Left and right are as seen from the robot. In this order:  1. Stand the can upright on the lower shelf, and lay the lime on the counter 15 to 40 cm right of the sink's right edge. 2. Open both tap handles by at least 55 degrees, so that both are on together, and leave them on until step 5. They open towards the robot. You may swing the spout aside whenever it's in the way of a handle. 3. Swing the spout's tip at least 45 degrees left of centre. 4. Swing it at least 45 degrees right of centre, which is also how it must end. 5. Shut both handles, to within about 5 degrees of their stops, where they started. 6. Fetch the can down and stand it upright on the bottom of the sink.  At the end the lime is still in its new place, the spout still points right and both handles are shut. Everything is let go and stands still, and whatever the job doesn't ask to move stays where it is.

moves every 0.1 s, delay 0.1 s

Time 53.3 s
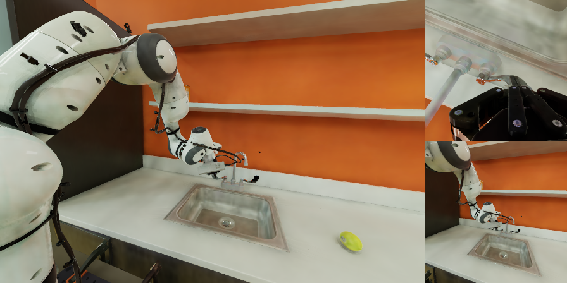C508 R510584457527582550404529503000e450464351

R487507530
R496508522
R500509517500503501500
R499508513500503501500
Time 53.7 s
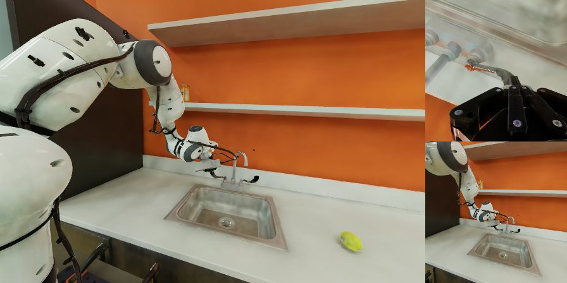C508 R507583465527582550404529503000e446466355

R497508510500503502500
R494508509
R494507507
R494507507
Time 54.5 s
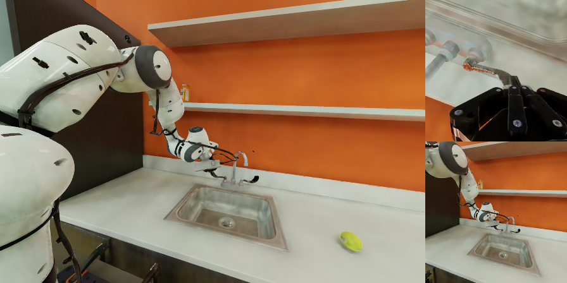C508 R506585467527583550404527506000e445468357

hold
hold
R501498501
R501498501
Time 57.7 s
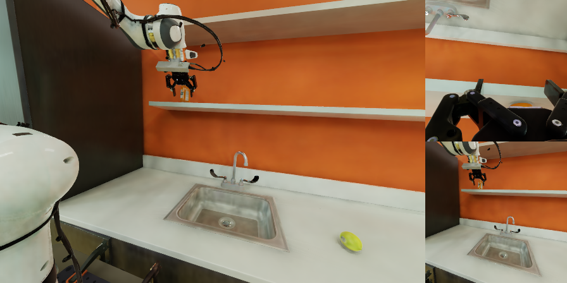C508 R460467444506584554401498514087e426435297

R482446536497505498500
R490461560496504498500
R499484556496503498500
R505501544496502498500
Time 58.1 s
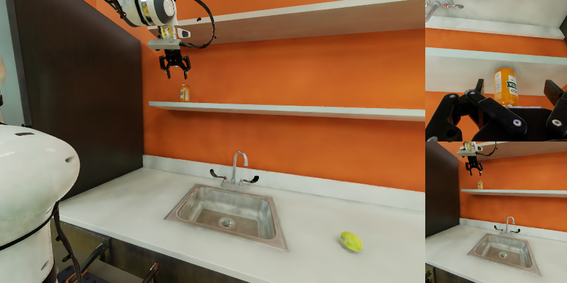C508 R454449453507584554402498517087e427436305

R507509526496502498500
R505508510496501498500
R503505501497501498500
R503504497497501498500
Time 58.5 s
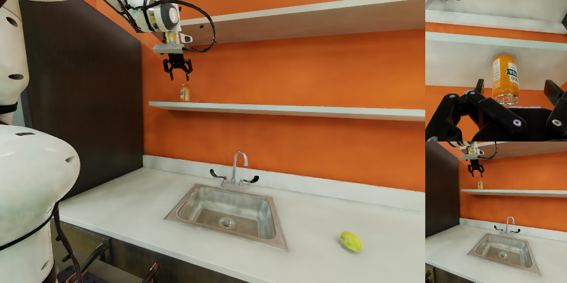C508 R455450460508585553402498518087e429438315

R502505498
R501506500
R500506501
R500504501
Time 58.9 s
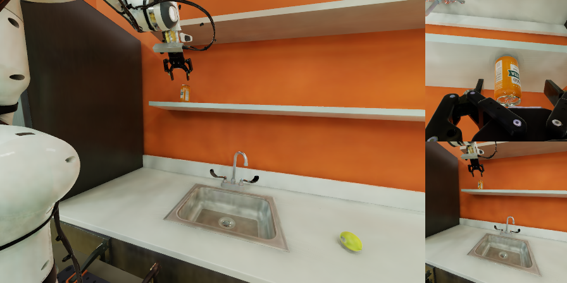C508 R456451459509586551402500518087e429438315

R500502500
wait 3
R504510518
R507521538
R510531556
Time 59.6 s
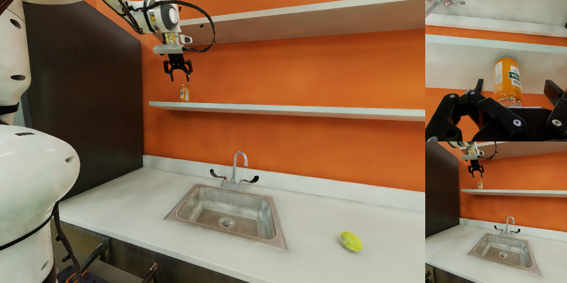C508 R456453461509586550402500519087e429439319

R512536570
R510526558
R507513541
R504500523
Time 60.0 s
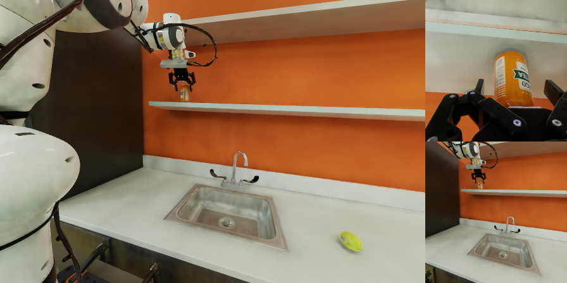C508 R459464476509587549402500519087e431443330

R501492512503500500500
R500491506
R499494505
R499498504501500500493
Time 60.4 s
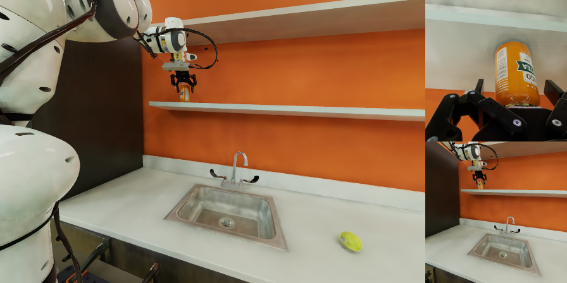C508 R459463478509586550402500519087e432445333

R499500504501500500493
R499500504501500500488
R499500504501500500494
R499499503501500500460
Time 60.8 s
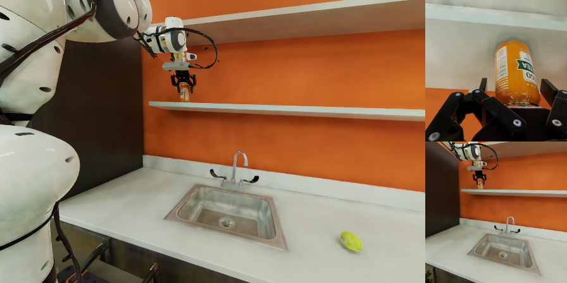C508 R459463478509586550402500519073e432445334

R499499503501500500460
R499498502501500500460
R499498501501500500460
R499499501501500500460
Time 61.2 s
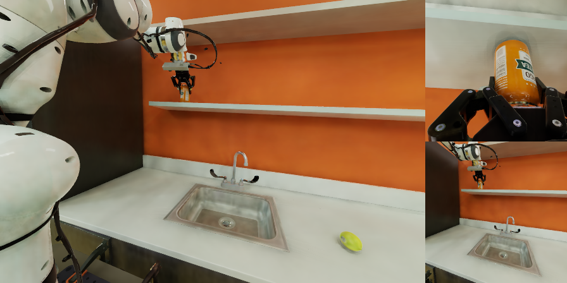C508 R459463479509586550402500519057e432445334

R499499501501499500460
R499499500501499500460
R499499500
hold
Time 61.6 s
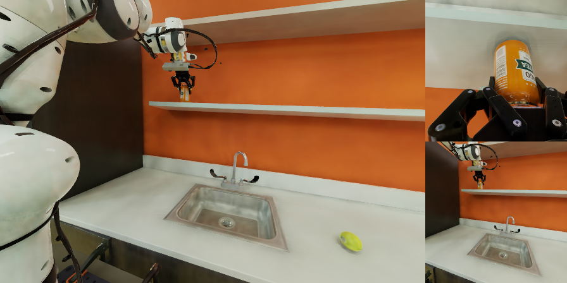C508 R459463479509586551402499519057e432445334

hold
hold
hold
R499499498
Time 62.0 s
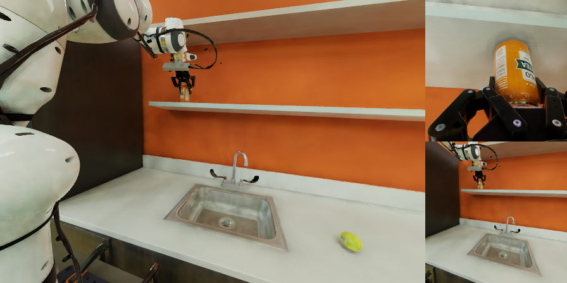C508 R459463479509585551402499519057e432445334

R498481490
R496463482
R494457459499502499490
R493459438499504499490
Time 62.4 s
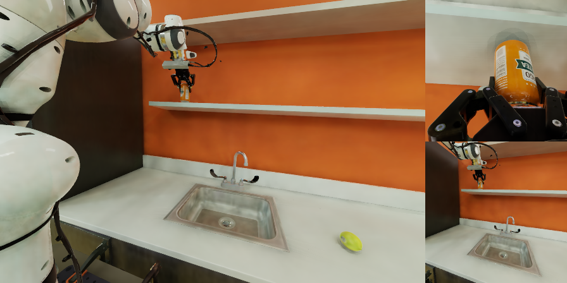C508 R459457477510585552402499519057e431444330

R493471419498507498490
R494485405497509497490
R499503397496511497490
R503515395497512497490
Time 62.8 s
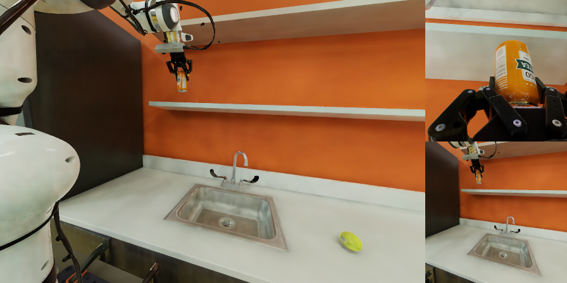C508 R457446457514584552403502524057e428438314

R519538412497513497490
R533556430499513497490
R547571454500513497490
R554579470500512498490
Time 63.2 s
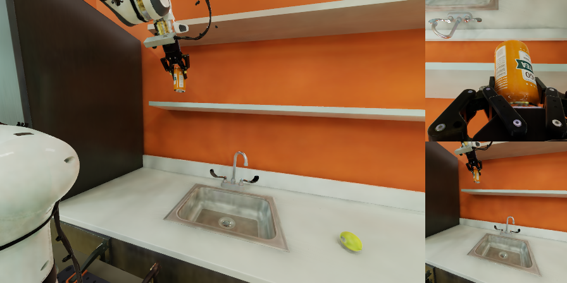C508 R463457436522585548406505534057e425435294

R555579480500512498490
R554576484501511498490
R553571486501511498490
R552568486501510498490
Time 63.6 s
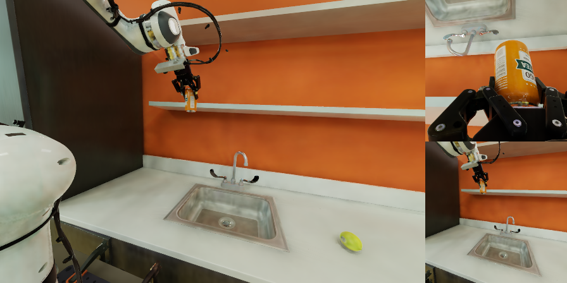C508 R479482432528585545410506543057e425435289

R553566487501510498490
R554565490501510498490
R555566492501510498490
R556566493501510499490
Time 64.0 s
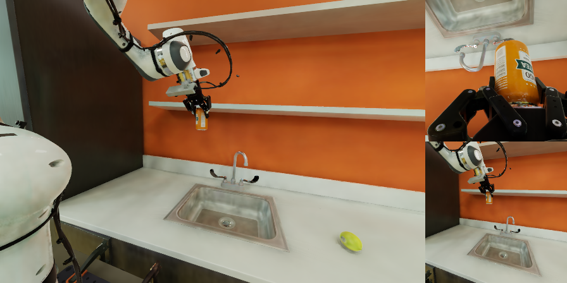C508 R492501428532584544413507550057e426435291

R556567494501510499490
R557567495501509499490
R557567496502509499490
R558567497502509500490
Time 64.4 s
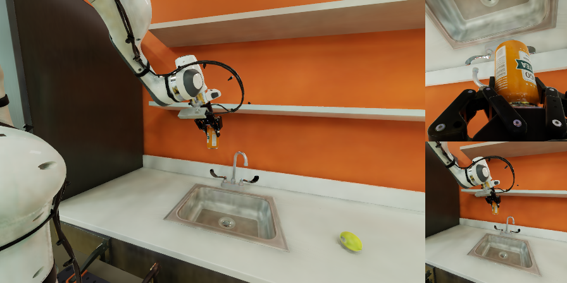C508 R509525424536584542418507557057e432436302

R558568497501509500490
R559568497501509500490
R559568498502508500490
R560569499502508500490
